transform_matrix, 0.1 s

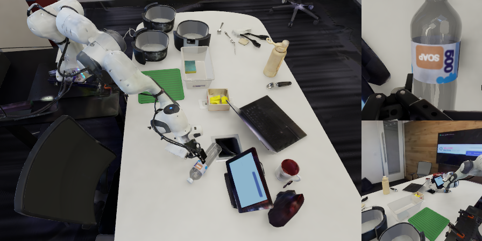R 588 -591 62, 33 -36 -87, -59 64 -49, 82. Camera 443 -1034 1120, 7 55 -83, 99 -13 0
matrix: -0.737 -0.591 0.328 0.588 -0.676 0.645 -0.358 -0.591 0.000 -0.486 -0.874 0.062; gripper: 0.082

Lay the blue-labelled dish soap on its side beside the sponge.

matrix: -0.714 -0.606 0.349 0.590 -0.700 0.619 -0.356 -0.612 -0.001 -0.499 -0.867 0.046
